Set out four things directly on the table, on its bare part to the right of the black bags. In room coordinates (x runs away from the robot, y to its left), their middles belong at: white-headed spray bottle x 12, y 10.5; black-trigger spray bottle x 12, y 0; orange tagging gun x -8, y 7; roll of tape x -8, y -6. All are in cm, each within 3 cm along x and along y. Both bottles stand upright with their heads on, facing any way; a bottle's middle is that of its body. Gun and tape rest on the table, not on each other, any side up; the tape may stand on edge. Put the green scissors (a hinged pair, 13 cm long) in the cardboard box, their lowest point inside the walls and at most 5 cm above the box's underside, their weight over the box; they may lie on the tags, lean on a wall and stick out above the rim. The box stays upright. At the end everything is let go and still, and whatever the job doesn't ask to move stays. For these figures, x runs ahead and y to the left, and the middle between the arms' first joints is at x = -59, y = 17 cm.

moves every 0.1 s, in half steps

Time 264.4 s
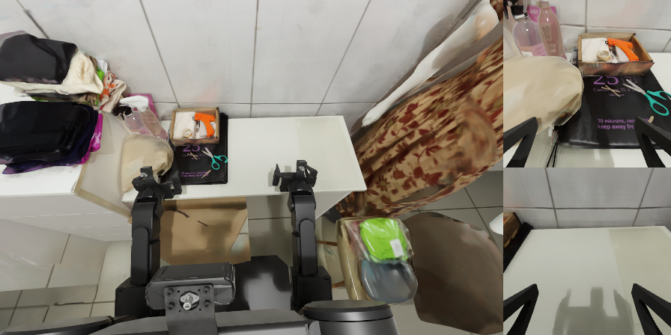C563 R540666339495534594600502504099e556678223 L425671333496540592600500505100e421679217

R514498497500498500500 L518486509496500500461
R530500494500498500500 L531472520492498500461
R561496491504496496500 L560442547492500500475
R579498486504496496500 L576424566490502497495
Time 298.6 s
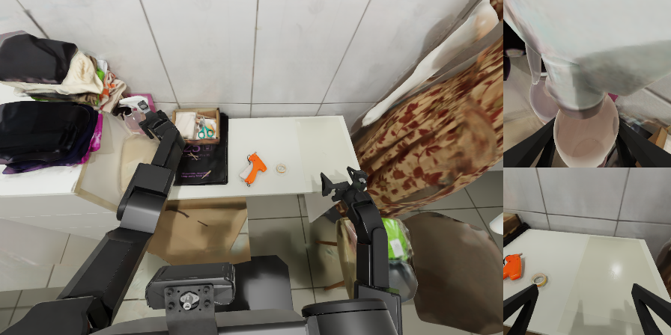C563 R577662332477525594597500524099e591661210 L397671394435540564570500571055e418643292

L508412502
L512372507506504506490
L532342510512508507490
L544328508514512507490
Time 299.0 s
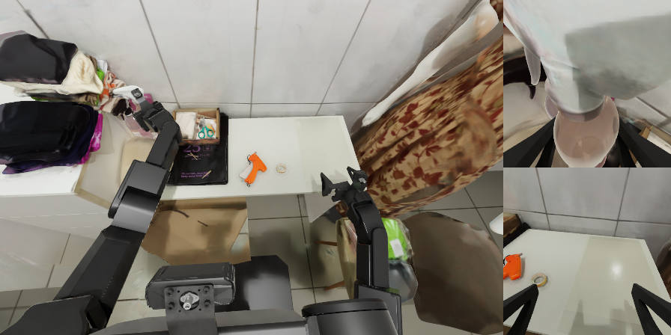C563 R577662332477525594597500524099e591661210 L400655392436545563571502571055e414641293

L588374505514530507490
L622424497514544507490
L643472484508550504490
L648496476504552504490e512548469
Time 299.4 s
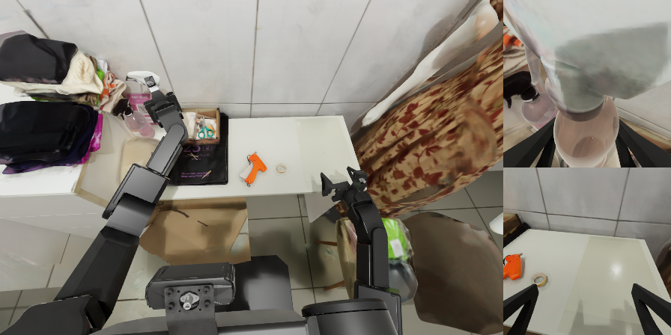C563 R577662332477525594597500524099e591661210 L423643392456541580588501548055e412641291

L643496478504550500490e518542473
L641486480508548498490
L649482490508552498490
L649486494508552500490
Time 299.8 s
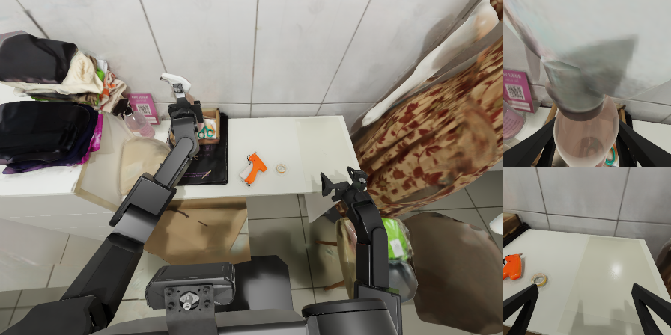C563 R577662332477525594597500524099e591661210 L448644390485539591599500516055e415647288

L644498504504550500490
L642504512502548500490
L633510527502546502490
L626508543504546502490
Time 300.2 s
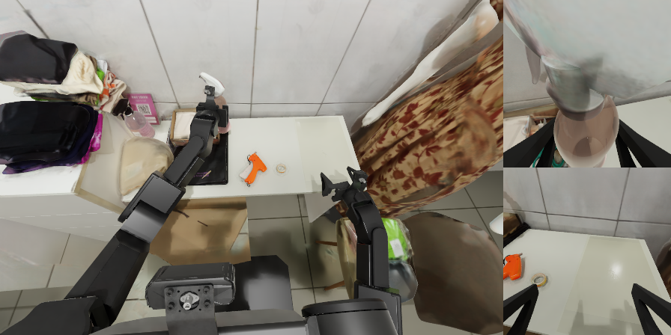C563 R577662332477525594597500524099e591661210 L477647393519539590598499480055e421645291

L611522552504542502490
L601544552502538502490
L560586539498522504490
L522616529496506506490
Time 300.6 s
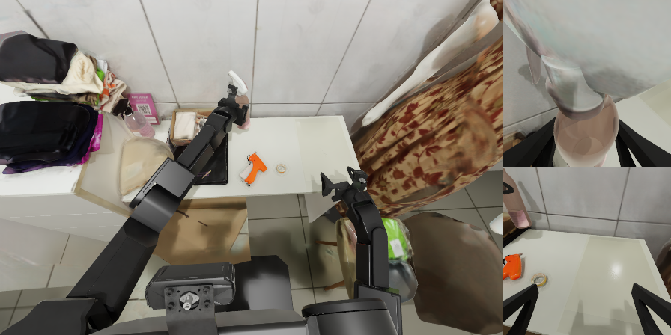C563 R577662332477525594597500524099e591661210 L495656401540535585591499457055e430639298

L499610516496500506490
L493586510496498506490
L502540506
L512520503
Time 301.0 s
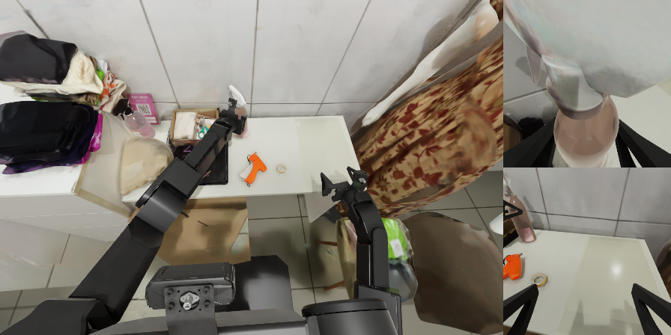C563 R577662332477525594597500524099e591661210 L493671403538538584591499459055e434638298

L512500503
L508500500
L506498498
L506498498
L506498498
L506498498
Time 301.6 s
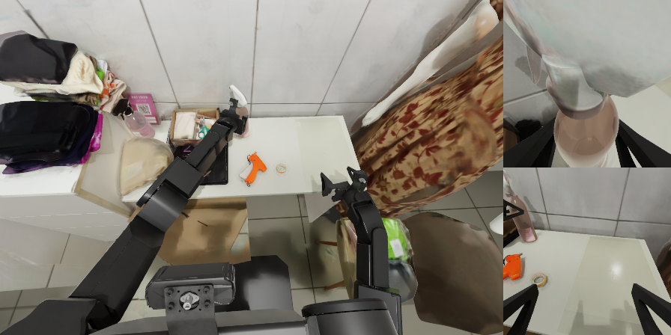C563 R577662332477525594597500524099e591661210 L494671403539538584591499459055e435638298

L506498498
L504498500
hold
hold
hold
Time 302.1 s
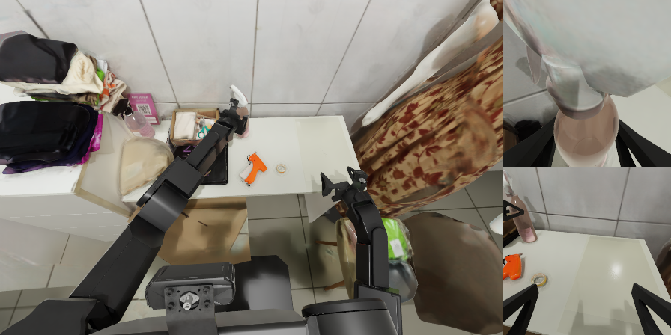C563 R577662332477525594597500524099e591661210 L494671403539538584591500458055e435638298

L502498500500500500534
L502498500500500500534
L500500500500500500530
L498500502500500500510
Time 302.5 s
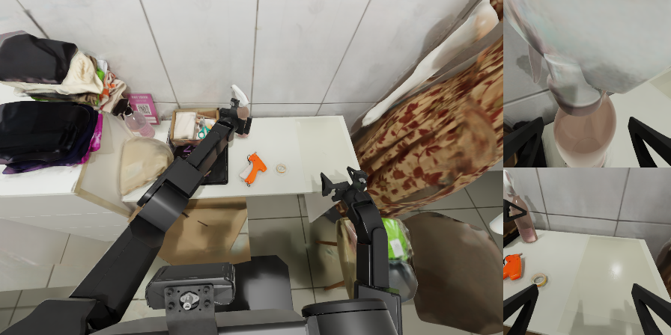C563 R577662332477525594597500524099e591661210 L495671403539538584591500458087e435638299

L496502502
L496502502
L496504500
L485494477
